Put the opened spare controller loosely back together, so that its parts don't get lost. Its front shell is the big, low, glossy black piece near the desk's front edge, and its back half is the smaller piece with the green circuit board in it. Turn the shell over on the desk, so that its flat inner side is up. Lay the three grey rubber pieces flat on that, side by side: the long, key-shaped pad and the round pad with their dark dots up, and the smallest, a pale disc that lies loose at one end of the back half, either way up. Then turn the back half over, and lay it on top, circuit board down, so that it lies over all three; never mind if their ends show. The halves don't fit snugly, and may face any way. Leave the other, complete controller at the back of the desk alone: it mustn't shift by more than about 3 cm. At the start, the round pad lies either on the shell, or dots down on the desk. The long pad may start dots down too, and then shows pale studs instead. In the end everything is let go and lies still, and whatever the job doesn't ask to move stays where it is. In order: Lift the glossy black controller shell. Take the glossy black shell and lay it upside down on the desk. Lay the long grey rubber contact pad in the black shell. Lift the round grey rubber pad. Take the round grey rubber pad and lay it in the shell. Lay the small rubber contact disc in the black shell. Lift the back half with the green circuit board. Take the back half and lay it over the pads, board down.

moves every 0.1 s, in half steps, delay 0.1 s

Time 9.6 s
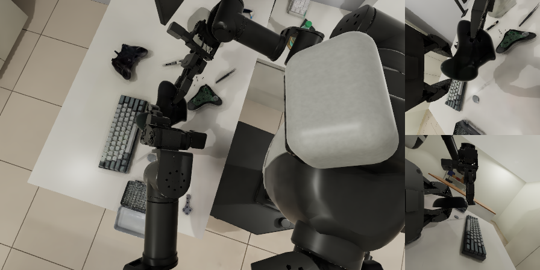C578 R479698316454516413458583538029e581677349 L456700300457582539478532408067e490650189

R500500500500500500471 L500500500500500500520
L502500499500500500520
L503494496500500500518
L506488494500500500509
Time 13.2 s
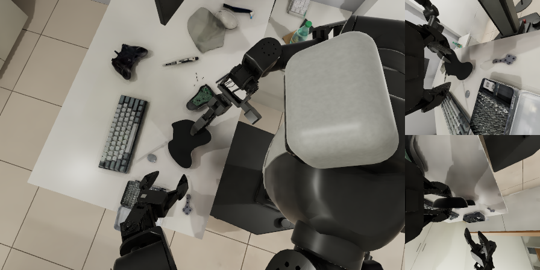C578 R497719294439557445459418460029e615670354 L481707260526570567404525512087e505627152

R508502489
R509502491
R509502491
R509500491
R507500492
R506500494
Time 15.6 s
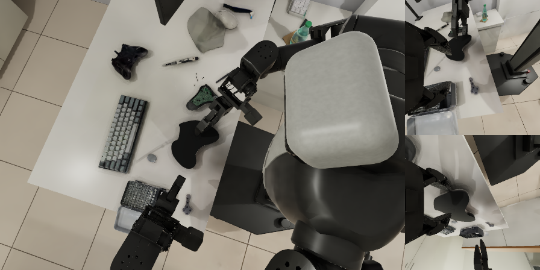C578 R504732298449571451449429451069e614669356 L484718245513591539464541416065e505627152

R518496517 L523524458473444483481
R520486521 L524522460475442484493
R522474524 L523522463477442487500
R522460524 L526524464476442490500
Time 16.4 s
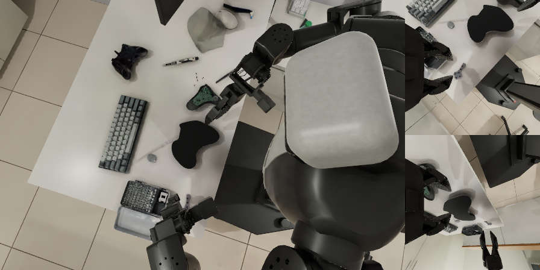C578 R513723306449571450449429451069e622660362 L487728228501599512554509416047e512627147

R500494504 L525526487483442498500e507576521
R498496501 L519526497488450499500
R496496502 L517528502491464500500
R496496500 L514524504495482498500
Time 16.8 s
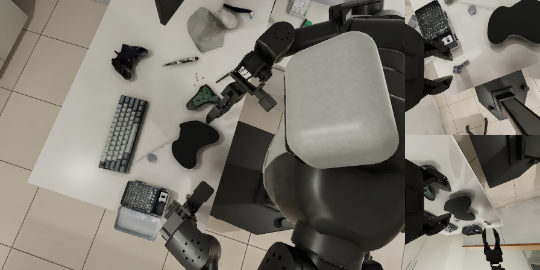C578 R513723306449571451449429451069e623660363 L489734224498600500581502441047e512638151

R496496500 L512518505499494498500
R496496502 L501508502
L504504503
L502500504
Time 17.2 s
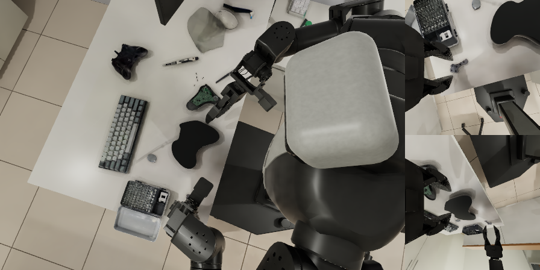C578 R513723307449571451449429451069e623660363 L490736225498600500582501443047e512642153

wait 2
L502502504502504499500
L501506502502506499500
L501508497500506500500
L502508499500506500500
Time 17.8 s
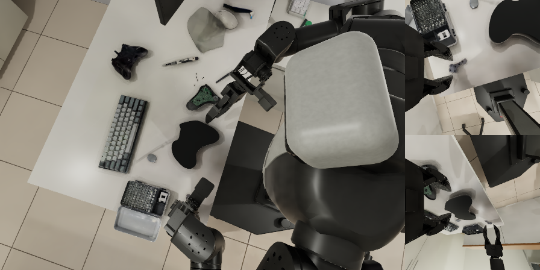C578 R513722307449570451449429452069e623660363 L490737225499600500580501441047e512642153

L502508499499508498500
L502506499
L499506498
L500506500
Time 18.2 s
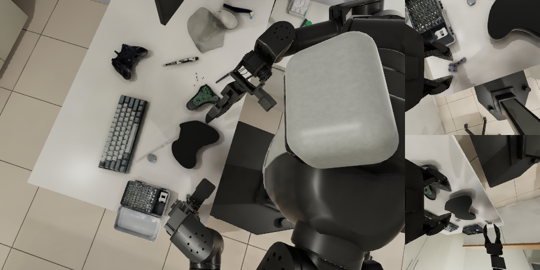C578 R513722307449570451449429452069e623660363 L491738225499600500579500438047e512642153

L501506502
L502508504
L501508502
L501508502
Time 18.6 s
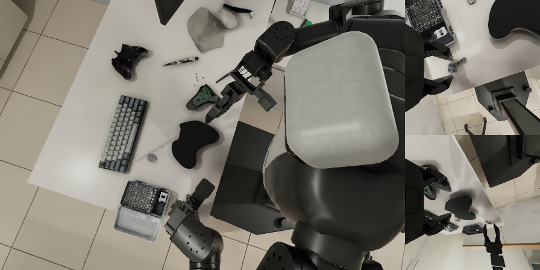C578 R513722307449570451449429452069e623660363 L490739225499600500579501438047e512642153

L500500500
hold
L500500500
hold
L502498499500500500475
L500498500500500500475
L502500499500500500481
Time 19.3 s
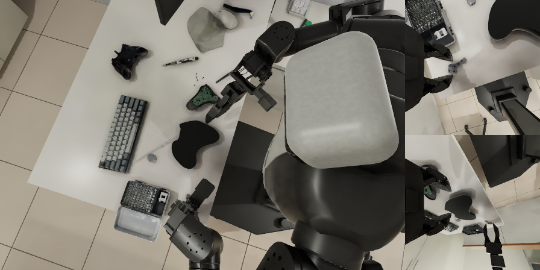C578 R513722307449570451449429452069e623660363 L490739225498600500578501438030e512642153

L505502497499500498492
L505496497499500498494
L505488497499500498494
L502466512500502500494
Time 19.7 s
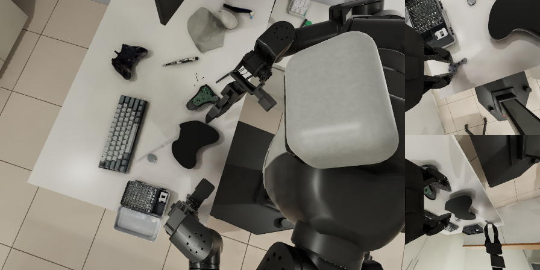C578 R513722307449570451449429452069e623660363 L491738224500600499578500438029e512642153

L499448528501504502504
L492448566504510503500
L492456595504514503500
L489474624504516503500
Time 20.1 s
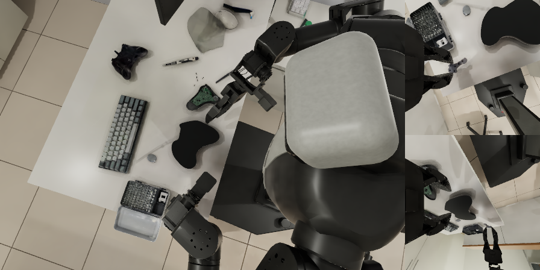C578 R513722307449570451449429452069e623660363 L490729235500600499575500433029e508646160

L489490637503516501500
L490498643503516501500
L488498643503516501500
L489500628501516502500
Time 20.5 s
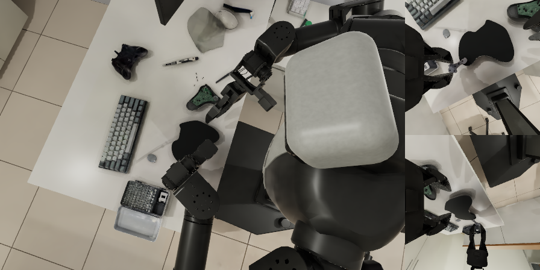C578 R513722307449570451449429452069e623660363 L489728262500600499567499425029e500657181

L489500615502516504500
L493508576501512502500e471494570
L494514544501506502500e474484541
L492512518
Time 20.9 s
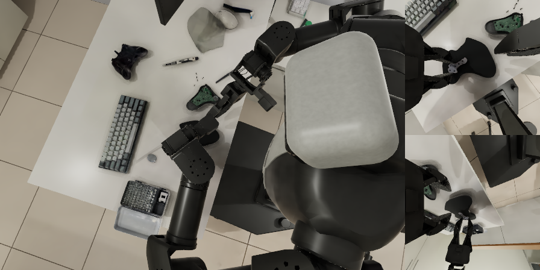C578 R513722307449570451449429452069e623660363 L488730278499600500560500420029e495660196

L498508508
hold
Le494492501
Le492492502
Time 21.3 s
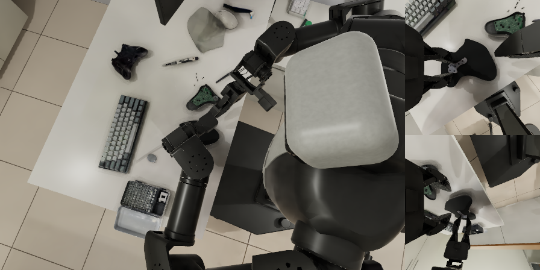C578 R513722307449570451449429452069e623660363 L487731279499600500560501420029e494659198

hold
hold
hold
L500498500502500499514
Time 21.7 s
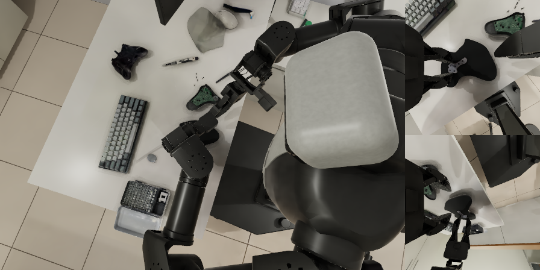C578 R513722307449570451449429452069e623660363 L487731279499600500560501420029e493658198

L500498500500500500512
L500490500500500500509
L499484503e481478503
L489478501500510500500e473466496
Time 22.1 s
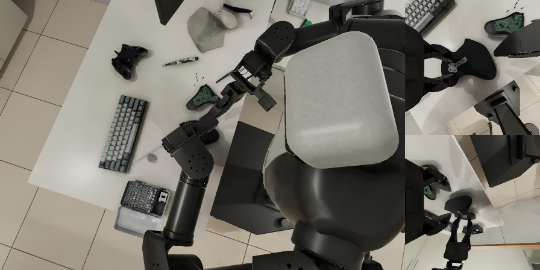C578 R513722307449570451449429452069e623660363 L488730279500600500560500420039e492656197

L478474496501522502500
L452484491501540502500
L431494489501552502500
L402502482501556502507
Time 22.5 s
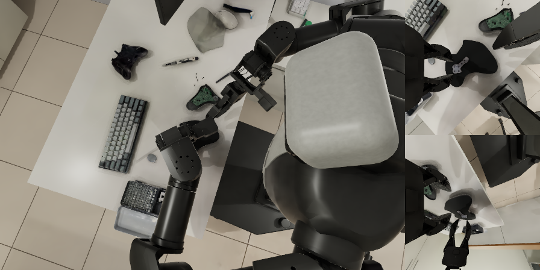C578 R513722307449570451449429452069e623660363 L481727278500600501534501406039e487649195

L393506478499562503507
L390510477499560503505
L400516479498560501500
L424526484498548501500
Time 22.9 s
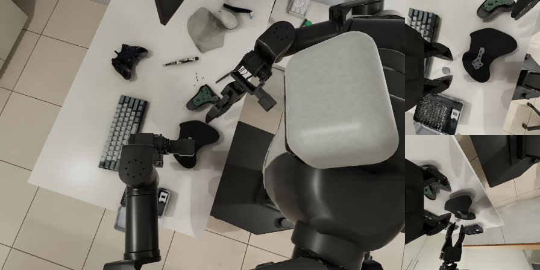C578 R513722307449570451449429452069e623660363 L463730275500600502487502401045e483641195

L444532489499536503500
L474528494498520501500
L489518497
L498508501
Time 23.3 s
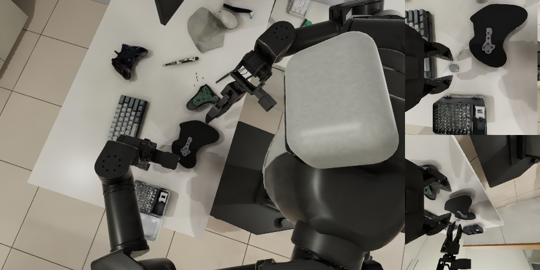C578 R513722307449570451449429452069e623660363 L456735274499600501471501404045e480638201

hold
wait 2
L500504500
L501506497
L502508499
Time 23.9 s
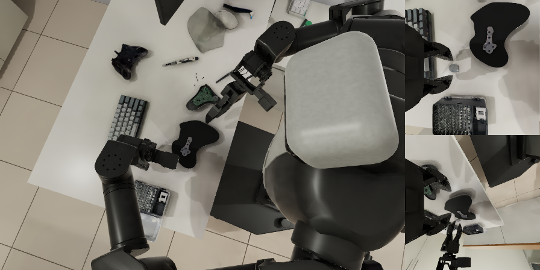C578 R513722307449570451449429452069e623660363 L456736274499600501471501404046e481638202

L502508499
L502508499502502499500
L502506499
L501506497
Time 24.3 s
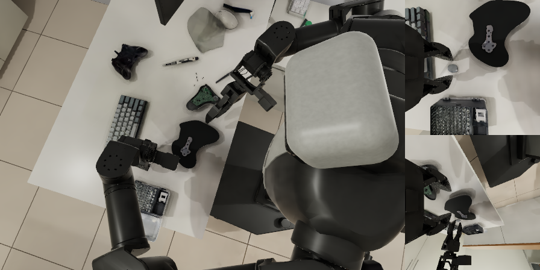C578 R513722307449570451449429452069e623660363 L456738274500600502470501405046e481639202

L499508498
L499506498
L500506500
L501508502
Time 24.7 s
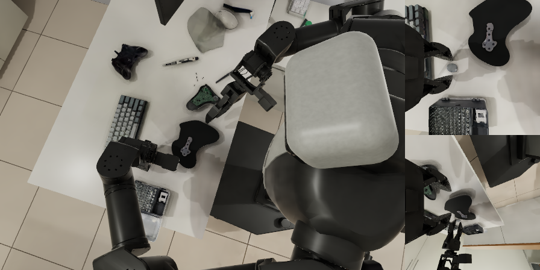C578 R513722307449570451449429452069e623660363 L456739273500600502470501405046e481639202

L503508501
L500500500
hold
L500498500
hold
L500498500500500500476
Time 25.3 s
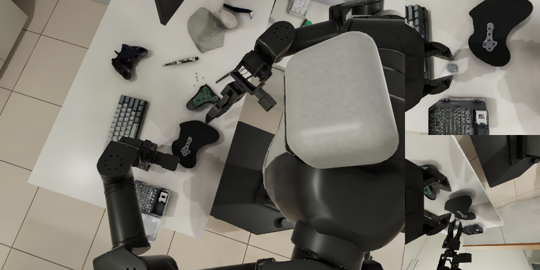C578 R513722307449570451449429452069e623660363 L456739274500600502470501405047e481639202

L502498499500500500476
L500500500500500500481
L502502499500500500492
R499498498496502500500 L501496497500500500495
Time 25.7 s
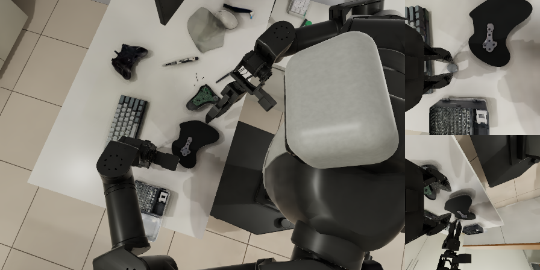C578 R513722307449570451449429452069e623660363 L456739274500600502470502405028e481639202

R499496498492504498500 L502488499500500500495
R496492502482510492500 L503472501504500498495
R493486504472512490500 L504460507510498497505
R489486508468514490500 L507452510520498494500
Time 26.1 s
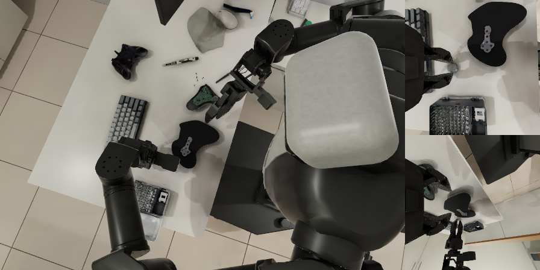C578 R513720306449566444443426465069e623660363 L457735274501600504470504405028e481638199

R486482508467514488500 L514452513527500490500
R486482508465514485500 L516456514532500487500
R483482507465512485500 L520462516535498488500
R483484507465510485500 L525470514534498487500
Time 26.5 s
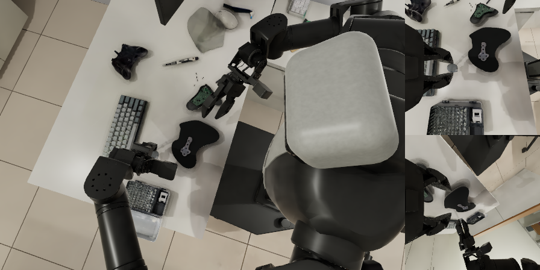C578 R510716307449555433433426490069e621661363 L461726277509596527472528408028e482636189

R482482505464510483500 L531472515534500487500
R482484505466510482485 L530474518534500487500
R483482502466508482485 L534474521534500487500e523518463
R482482505465506480484 L535474520534498487500e527522465
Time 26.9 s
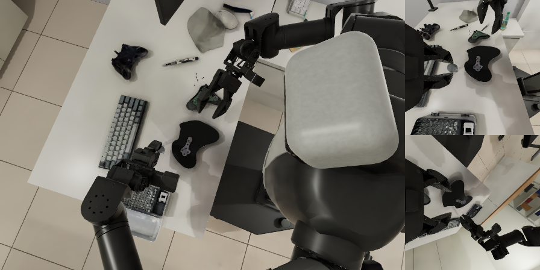C578 R507712308451542424424437514059e616663363 L468721282519585549476553419028e486637181

R480482506466506479491 L537474523536498487500
R481482503466504479495 L536474521536500487500
R483482502465504478500 L538474520534500487500
R482484505467502477500 L536476521534500487500
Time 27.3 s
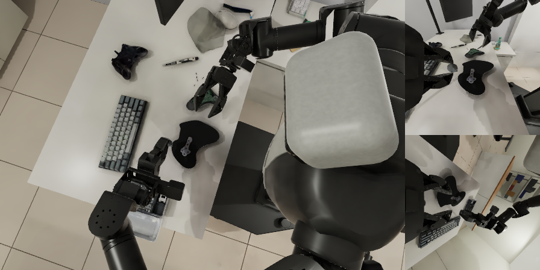C578 R504708309454529416416456531050e611666362 L476715287526566570483575436028e490641175

R482484505467500477500e474520485 L538476520534500487500
R481482503467500477500e473520483 L535476520533498485500
R481480503467502477500 L534476518533498485500
R485484506469498476500 L532478517532500487500
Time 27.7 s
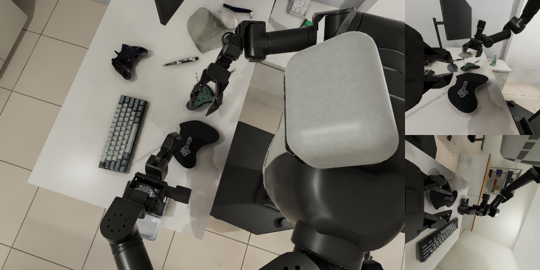C578 R501704310458516411410481539050e606669360 L484709292532543585492590458028e494644174

R488486502469496476500 L532478517532500487500
R486488499473496478500 L527476517534500487500
R487490493474496480500 L525480516534500487500e518540517
R485492485482498487500 L519484515531500486500e518540520
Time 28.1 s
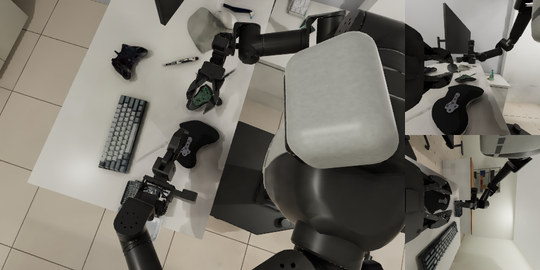C578 R499701310463503407407505537050e601671359 L490704295536517592501598481028e496650175

R486496478492498493500 L514484513531498486500
R490498481 L507490510520498491500
R492496486 L506498506511500494500
R495498491 L499496503
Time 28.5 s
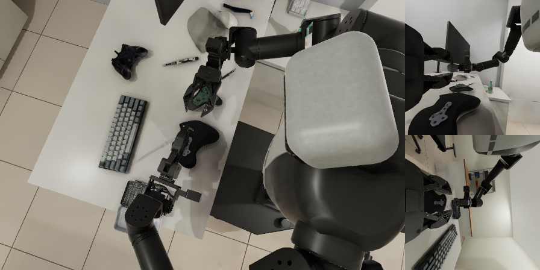C578 R497701306464501407407509536050e599672358 L492701296536499593508600497028e498655178

R495498496
hold
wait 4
R497500490498502496500
R493500479
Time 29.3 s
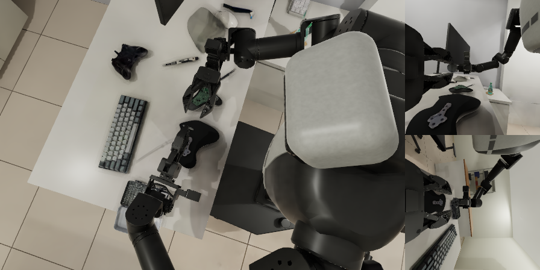C578 R496701305463501407408510537050e598672357 L492701297536499593509600498028e498656179

R492500464497500495500
R488502456497500495500
R487498459
R488496465
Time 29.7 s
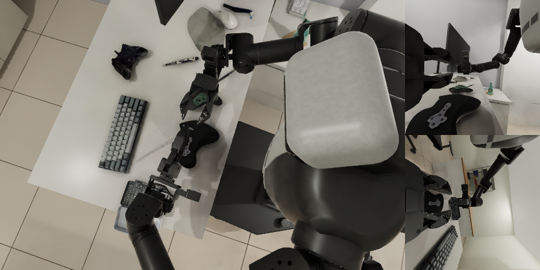C578 R493702298463501407408513537050e598673356 L492701297536499593509600498028e498656179

R491496475
R495498482
R498498492500500500478
R499498498500500500478
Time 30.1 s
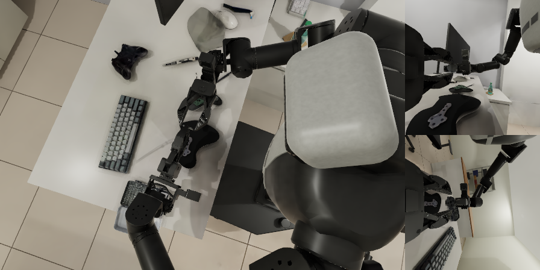C578 R492701294463500407408513537045e597674354 L492701297536499593509600498028e498656179

R500498500500500500483
R500500500500500500493
R500500500500500500493
R500500500500500500493
L500500500500500500515
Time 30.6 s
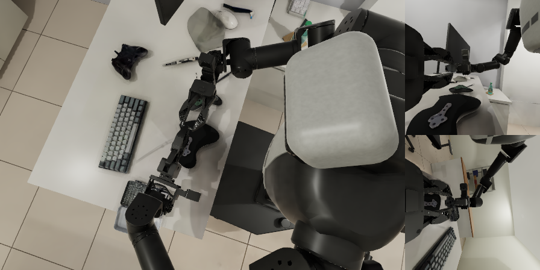C578 R492701294463500407408513537036e597674354 L492701297536499593509600498028e498656179

L500500500500500500515
R504500507 L499500494500500500512
R505500513 L495500487500500500505
R509502520510498502490 L490502473498500510500
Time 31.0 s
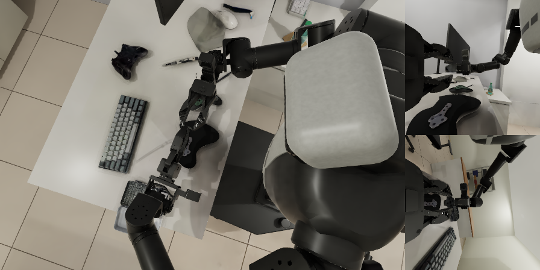C578 R492701295463500407408513537036e597673356 L492701296536499593509600498042e498655178

R511508526520498503490 L485504463498500517500
R511512517537498505490 L483502459496500534500
R512518505548496506490 L485504460491502548500
R515518494554492507490 L487500455490508558500
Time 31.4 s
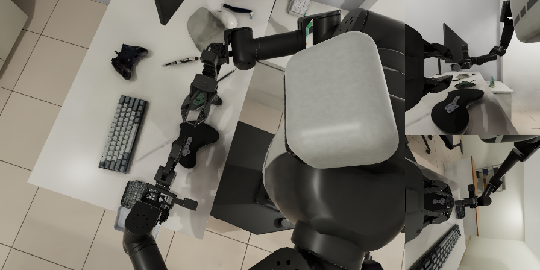C578 R494705298464523410407501538036e599669362 L489703288536511593485599494042e499649171

R515522490556490507490 L488504452490512562500
R514520488554486507490 L483502448490514562500
R516524487553484506490e481484519 L484502445489516560500
R515526485554482503490e469494510 L483502443489520560500
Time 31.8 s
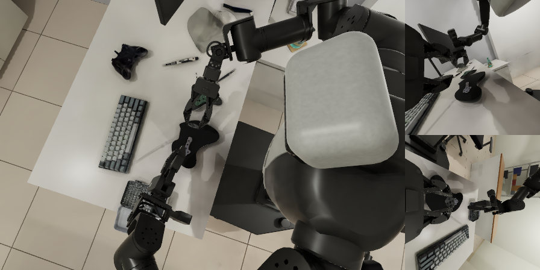C578 R497712297469557424405485527036e598663369 L486705277534536587442581490042e501639160

R516524483553478501490 L483502443489524560500
R513524482553476501490 L483502448487528557500
R513524482552476499490 L485502451486530555500
R515524481548474497490 L488500461488530550500
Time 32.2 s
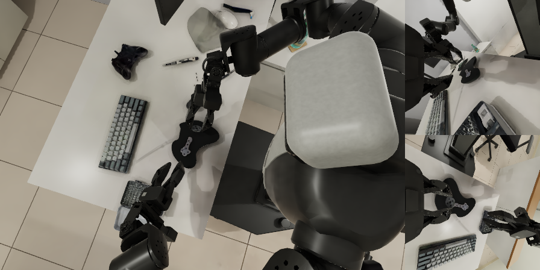C578 R500719296480584450402479505036e587662369 L482707265530558575412547499042e504631154

R513524482549472494490 L494500467490530544500
R512524484550472491490 L499500480492522532500
R510522485549470490490 L502498490496514518500
R507522492544474488490 L504500495498506508500
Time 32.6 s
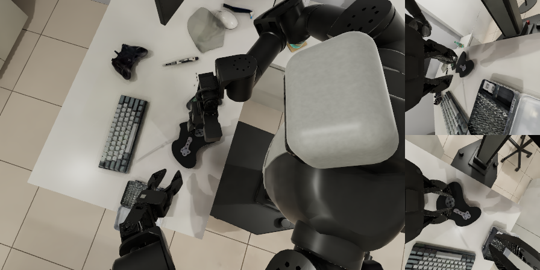C578 R503725294493598481403489480036e568662364 L481708260526570567404525512042e505627152

R503520494537478489490
R501522497526484493490
R500522500514490497490
R502518504506496499490e473480501
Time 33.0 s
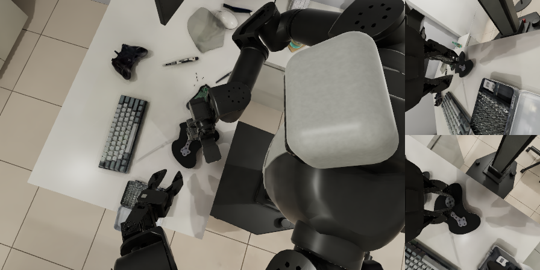C578 R504729293499600499405499468036e555660358 L481708260526570566404524512042e505626151

R502510499e476476506
R497502504
hold
hold
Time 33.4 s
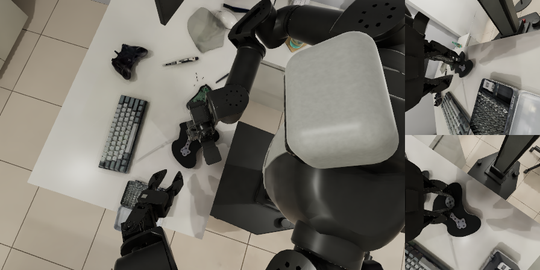C578 R504730293499600500406499467036e553658359 L481708260526570566404524512042e505626151

hold
R500500500500500500514
R500498500500500500511
R500492500500500500508
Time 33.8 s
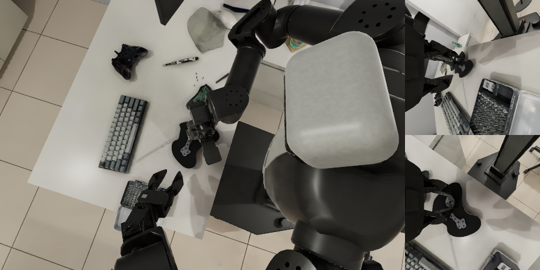C578 R504730293499600500406499467044e552657359 L482708260526570566404524512042e505626151

R500486500e480478506
R505478513498508501500e488472520
R507470530500512504500
R522482558498522508500
